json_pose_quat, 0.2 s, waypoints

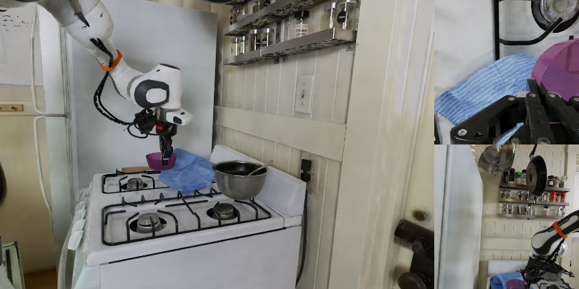R 538 193 117, 9 25 -97, 28 92 26, 3. Camera 74 -656 361, 63 75 -18, 77 -64 4
{"arm": {"position": [0.538, 0.193, 0.117], "rotation": [0.024, 0.147, 0.980, 0.129], "gripper": 0.003}}

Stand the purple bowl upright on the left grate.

{"arm": {"position": [0.538, 0.205, 0.110], "rotation": [0.019, 0.165, 0.977, 0.135], "gripper": 0.000}}
